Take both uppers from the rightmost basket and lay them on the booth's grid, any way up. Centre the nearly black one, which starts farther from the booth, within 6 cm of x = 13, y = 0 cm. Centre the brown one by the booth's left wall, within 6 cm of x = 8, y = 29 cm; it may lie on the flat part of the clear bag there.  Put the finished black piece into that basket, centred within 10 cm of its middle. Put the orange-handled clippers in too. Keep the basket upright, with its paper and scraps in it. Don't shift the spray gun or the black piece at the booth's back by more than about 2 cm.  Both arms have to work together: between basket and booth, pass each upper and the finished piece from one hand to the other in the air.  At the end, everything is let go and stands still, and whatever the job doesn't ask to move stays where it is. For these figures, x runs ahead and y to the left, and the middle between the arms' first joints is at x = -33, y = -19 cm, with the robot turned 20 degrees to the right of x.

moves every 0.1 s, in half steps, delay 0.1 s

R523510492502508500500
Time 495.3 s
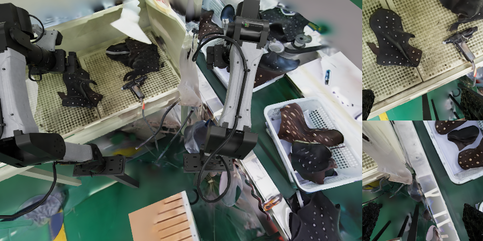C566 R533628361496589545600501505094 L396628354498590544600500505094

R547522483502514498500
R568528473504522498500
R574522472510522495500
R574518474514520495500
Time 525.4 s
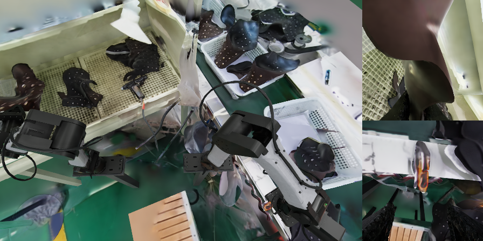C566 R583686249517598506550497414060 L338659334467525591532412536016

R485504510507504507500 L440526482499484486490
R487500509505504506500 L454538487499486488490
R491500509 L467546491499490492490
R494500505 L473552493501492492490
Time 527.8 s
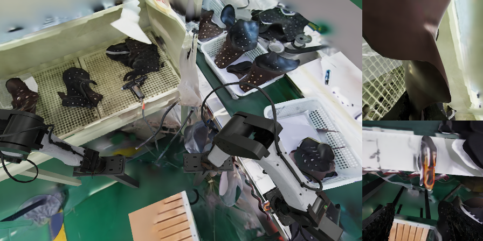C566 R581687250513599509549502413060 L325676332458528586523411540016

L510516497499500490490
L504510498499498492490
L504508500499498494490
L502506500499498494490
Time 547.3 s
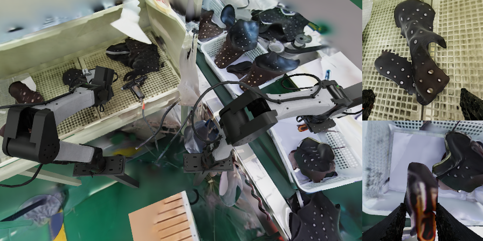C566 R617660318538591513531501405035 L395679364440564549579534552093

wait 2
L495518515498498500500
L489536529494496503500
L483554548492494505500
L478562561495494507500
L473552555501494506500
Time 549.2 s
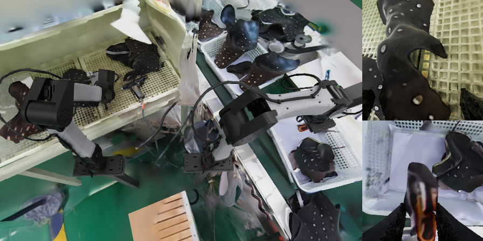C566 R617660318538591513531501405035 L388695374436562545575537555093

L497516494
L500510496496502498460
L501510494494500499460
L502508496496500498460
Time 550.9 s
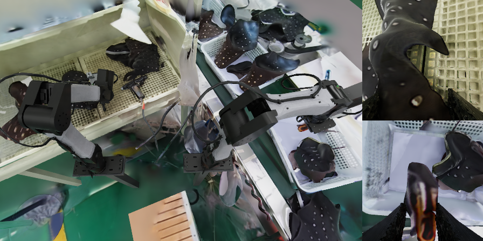C566 R617660318538591513531501405035 L389693370437566541575541552067

L509406507510498503490
L505432508511498505490
L501448510511498505490
L501448514515498505490
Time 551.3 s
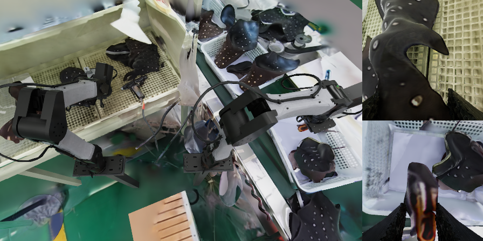C566 R617660318538591513531501405035 L390686369437567539576541551067

L502446520517500504490
L502444524519500504490
L500446524519500504490
L498458518515498505490
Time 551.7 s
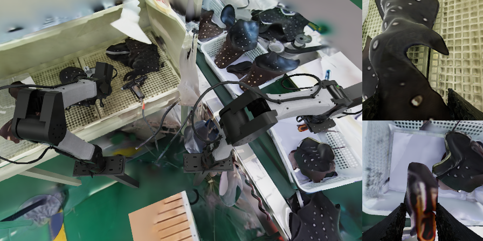C566 R617660318538591513531501405035 L391683369438567541576540551066

L495478507507498505490
L494492501503498506490
L496496500
hold
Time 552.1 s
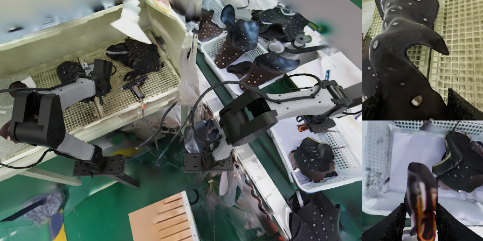C566 R617660318538591513531501405035 L390679371437564543575538554066

hold
hold
hold
hold
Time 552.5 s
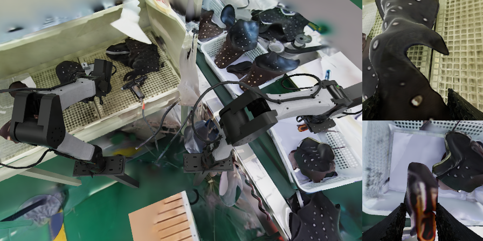C566 R617660318538591513531501405035 L390679371436563543575539554066

R505520512498500504490
R512540523499502508490
R520562536499504512490
R527570546499506510490
R531560549501506506490
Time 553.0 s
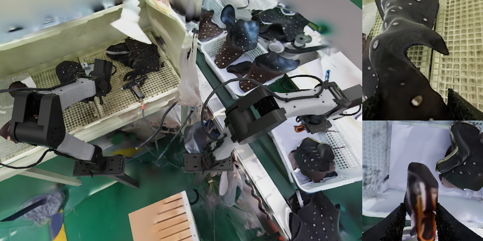C566 R617668320531594512530502405035 L390679371436563543575539554066

R537556549500506502490
R541556548500508502490
R543552550500508500490
R548550553502508500490
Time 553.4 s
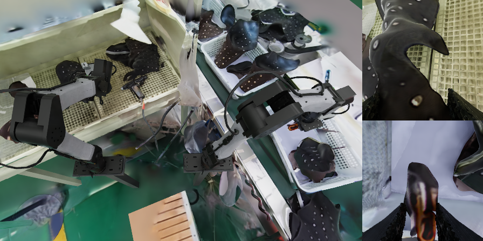C566 R619681326522597510528504404035 L390679371436563544575539554066

R548550553502508500490
R547548552502508500490
R543556552500508502490
R539560550500508504490
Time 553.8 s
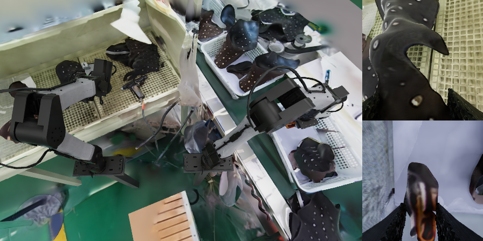C566 R624692333517598509525505403035 L390679371436563544575539554066

R533548545502506502490
R525546532
R519542524
R518536522503502494490
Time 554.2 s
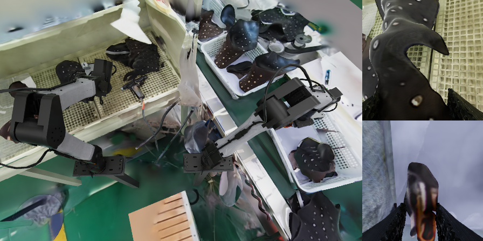C566 R627702337514599508522505403035 L390679371436563544575539554066

R512540519
R506542516
R499542510
R499538510
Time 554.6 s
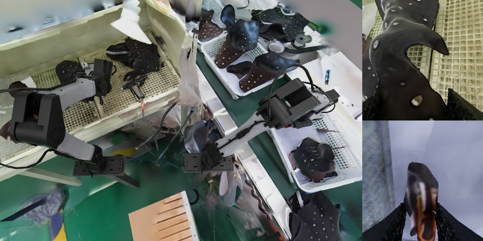C566 R629707339516598509521506402035 L390679371436563544575539554066

R497528510
R499526510
R497526508
R495530509
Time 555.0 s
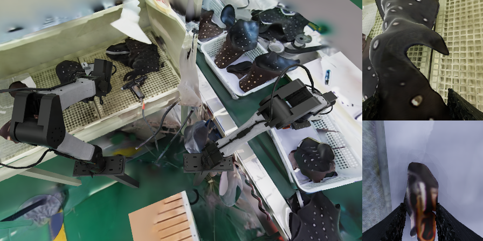C566 R629709339516598509521506402035 L390679371436563544575539554066

R495532509
R495528509
R495520509
R493514509
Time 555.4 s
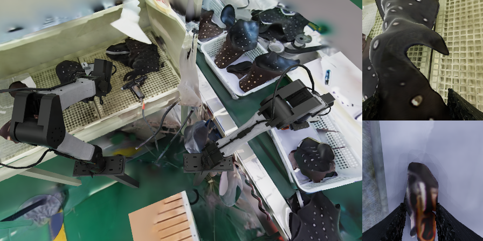C566 R629712339516598509521506402035 L390679371436563544575539554066

R493512509
R493512509
R493512509
R495512507
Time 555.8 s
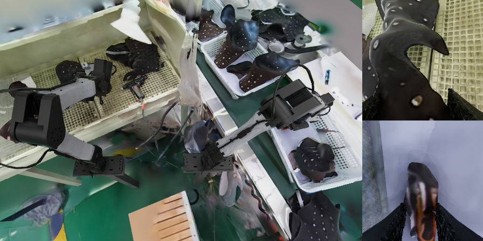C566 R629713339517598510521506403035 L390679371436563544575539554066

R496510502
R498504498
hold
hold
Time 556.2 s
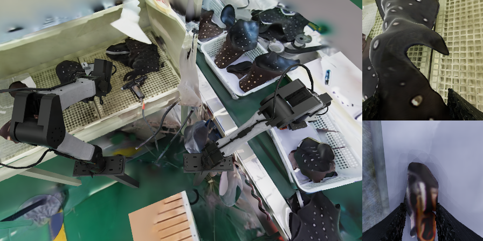C566 R628714340516598509522506403035 L390679371436563544575539554066

R502498500500500500514
R502498500500500500514
R502498500500500500513
hold
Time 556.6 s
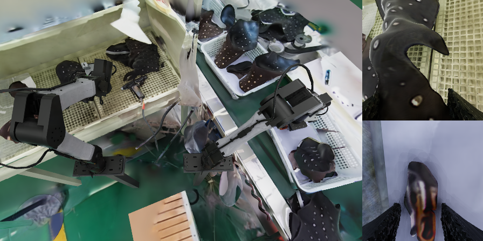C566 R628714340516598509522506403047 L390679371436563544575539554066

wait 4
R494472497
R487444493
R481416490
R477388488
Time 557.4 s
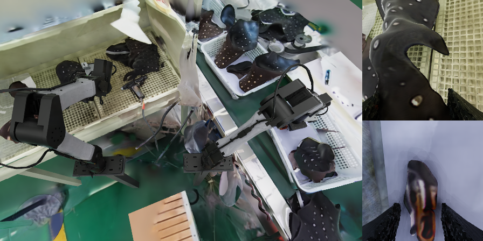C566 R628713340515598509522506403047 L390679371436563544575539554066

R479382490
R475382488
R469386487
R469394487
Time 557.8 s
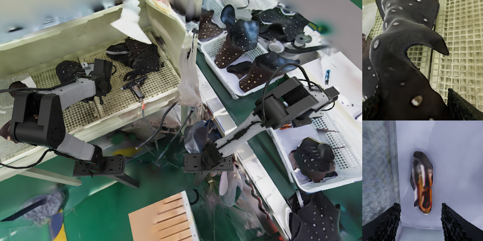C566 R625701339516598510522506403047 L390679371436563544575539554066

R459392488504490498500
R451390491510484497500
R447402493510480497500
R429426495514468499500
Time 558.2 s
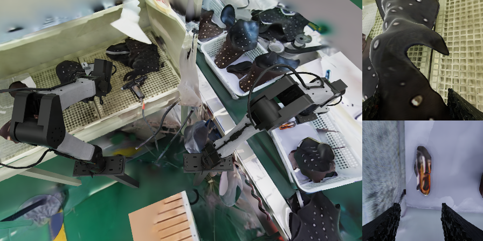C566 R622687338518598512524507403047 L390679371436563544575539554066

R414450501518458500500
R404464504522450500500
R413458511528446495500
R421454514531444491540 L511490493498514500490
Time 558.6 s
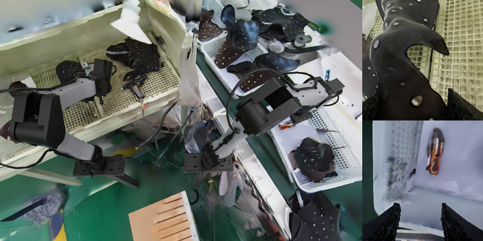C566 R610681337514597521539514409047 L390679371436563544575539554066

R427454517533444489540 L525476487496526502490
R430454519535442486527 L538462480496540502490
R428454521537442484507 L547442483500548504490
R428454521537442484500 L550442481498552504490
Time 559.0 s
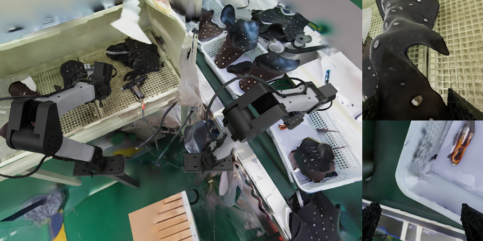C566 R598677338508593536560524423091 L394677368441563549580541543066

R426454522537442484500 L550450479495554509490
R424456522537442484500 L552458475491556511490
R415458519537442486500 L551464471487556513490
R409460517535442488500 L553468469485556514490
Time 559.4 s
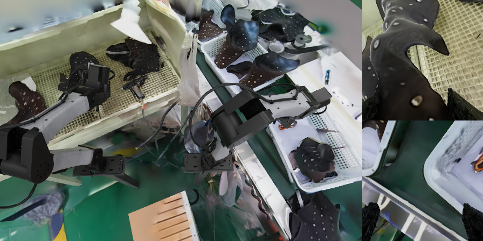C566 R589673340503587550578530444093 L401669366453561564587545522066

R407458515535442490500 L555470468485556516490
R403460514535442492500 L555474466483556516490
R399462512535442492500 L555476464483554516490
R397462510536442494500 L553476463483554516490
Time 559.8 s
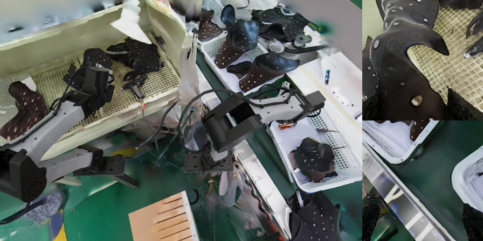C566 R578670342493579560590531470093 L409663362466561571585552496066

R395460511536442494500 L555470464485554516490
R395460511536442494500 L557464468487554515490
R391462511536442494500 L559456470489554515490
R387462511538442496500 L561450472491554513490
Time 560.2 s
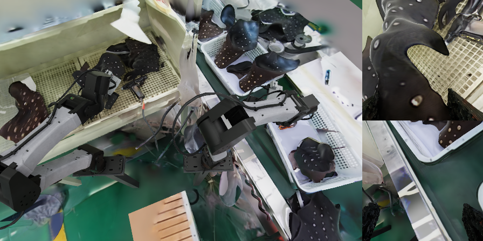C566 R568666343481572566596528497093 L416662356479566572575558469066

R384460510538442496500 L559450472493554511490
R386460507536444498500 L559452470491554511490
R388458507536444498500 L559456470491554511490
R386458505536444498500 L563456469491554509490
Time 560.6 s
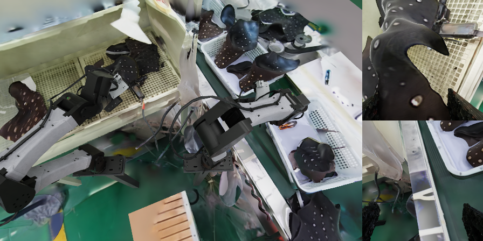C566 R556664345465565567594523526093 L425658352492569572559562448066

R386458503536446498500 L563458468491554507490
R387458499536448500500 L563460468489554507490
R389458499536448500500 L563464469489556507490
R391460497534450503500 L565468469487556507490
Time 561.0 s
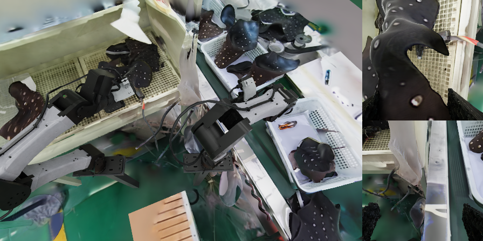C566 R544661346452560564585514551093 L432654349503572569542562433066

R391460497532450503500 L567468467486556505490
R393458495532452503500 L569468467486558503490
R395458493530452503500 L569468467486558501490
R397460490531452505500 L569468467484558500490
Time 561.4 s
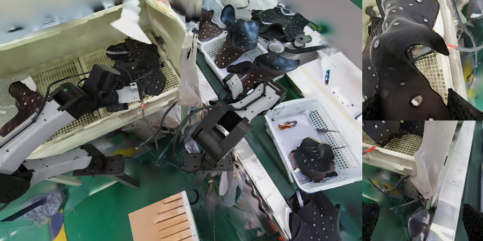C566 R529658348436554555566501575093 L442652345516578560516558420066

R398462490529452505500 L571468465484558498490
R400464490529454505500 L569470465483556496490
R404462490527454505500 L567472463485554495490
R408462489528456503500 L549476469489540493490
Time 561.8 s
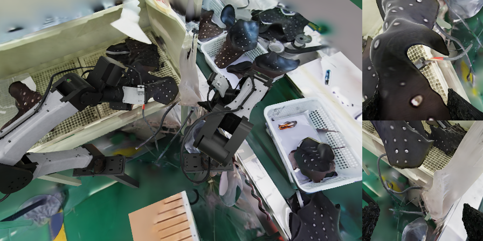C566 R515656348424551541543491590093 L451650343527583549493552415066

R415464493530456503500 L532478475493528493490
R441464498526470503500 L518478480495516490490
R450464499526474503500 L515476484497510490490
R454464501524476504500 L513474489497508490490
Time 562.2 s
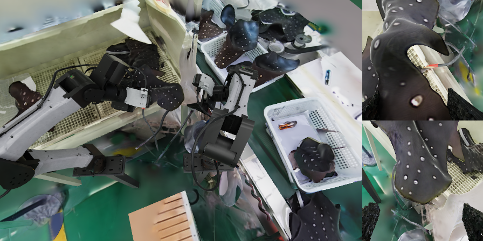C566 R504655346418550526522484596093 L454650341531585543483549415066

R450466499524474504500 L513474489497506490490
R460468498521478506500 L511478491497506490490
R468470499519482506500 L507490493497504494490
R472472499517484506500 L501498494
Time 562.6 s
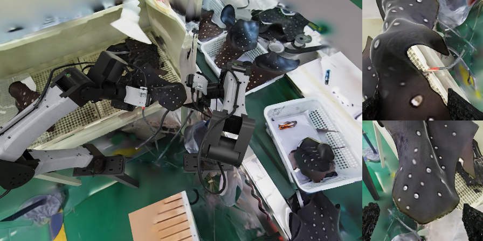C566 R498654346416551520509478597093 L456647340536584541482549415066

R470474497515484509500
R472476497513484509500
R472476497513486509500 L498498502
R472476497513486507500 L498496502
